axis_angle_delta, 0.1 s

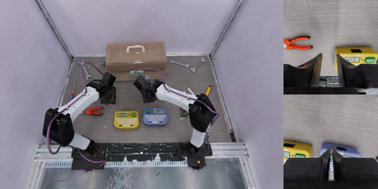R 285 -43 104, 45 5 -89, 19 -98 4, 5. L 271 192 108, 35 -1 -94, -1 -100 0, 36. Camera -171 -9 972, 50 1 -87, -1 -100 -1

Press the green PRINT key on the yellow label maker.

right position: -3.9 6.5 1.0; rotation: 0.59 0.35 -0.73 22.4; gripper: 0.0
left gripper: 3.6
